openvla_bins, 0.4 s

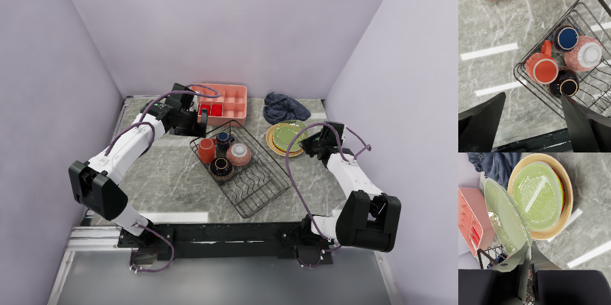R 311 -42 871, 3 -28 96, 48 85 23, 5. L -136 -76 787, 19 -2 98, 98 11 -18, 86. Camera 857, 2 -51 -86

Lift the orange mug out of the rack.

134 132 152 123 123 146 0 147 128 144 115 121 140 255
